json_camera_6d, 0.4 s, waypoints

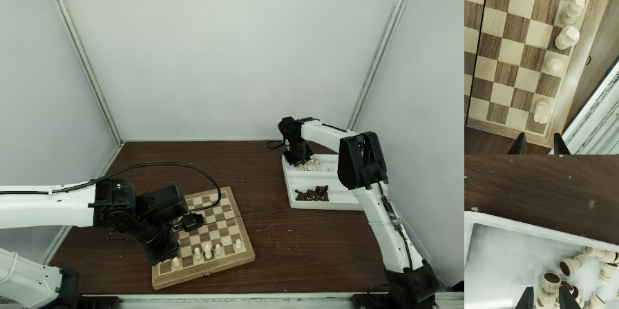R 287 40 939, 30 51 80, 90 -43 -7, 24. L -156 249 569, 20 66 72, 52 56 -65, 25. Camera 656, -1 -78 -63
{"right": {"position": [0.287, 0.040, 0.939], "rotation": [-0.309, -0.746, 0.590, 0.902, -0.426, -0.066], "gripper": 0.024}, "left": {"position": [-0.156, 0.249, 0.569], "rotation": [0.834, -0.501, 0.232, 0.515, 0.557, -0.652], "gripper": 0.025}}

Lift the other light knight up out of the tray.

{"right": {"position": [0.292, 0.042, 0.948], "rotation": [-0.301, -0.751, 0.588, 0.904, -0.421, -0.075], "gripper": 0.023}, "left": {"position": [-0.156, 0.249, 0.569], "rotation": [0.834, -0.500, 0.232, 0.515, 0.557, -0.651], "gripper": 0.024}}
